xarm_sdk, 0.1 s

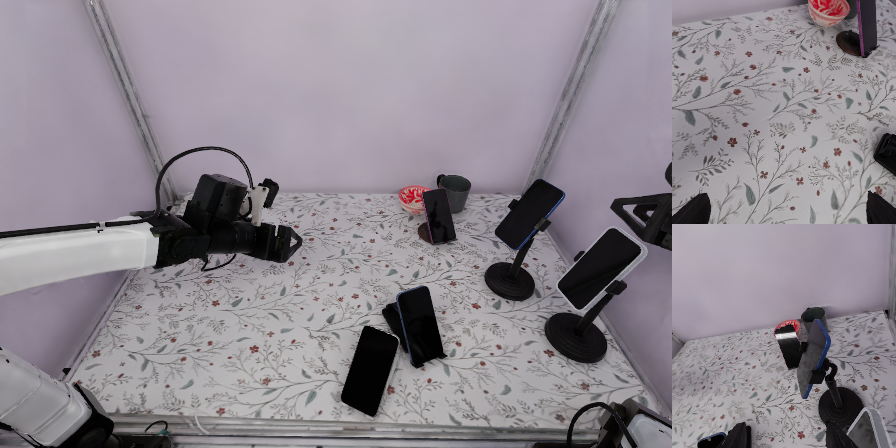R 234 -411 353, 91 31 -29, 20 -92 -35, 48. L 346 139 193, 64 -48 -59, -48 -86 18, 94. Camera -174 4 668, 76 3 -64, 2 -100 -2
right.set_servo_cartesian([233.6, -410.9, 353.2, -130.3, -62.8, -34.3])
right.set_gripper_position(436)
left.set_servo_cartesian([345.8, 138.8, 193.1, 163.0, -51.5, -15.7])
left.set_gripper_position(850)

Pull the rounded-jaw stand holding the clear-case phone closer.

right.set_servo_cartesian([205.5, -440.2, 348.7, -117.1, -66.8, -52.6])
right.set_gripper_position(431)
left.set_servo_cartesian([345.8, 138.8, 193.2, 163.0, -51.5, -15.7])
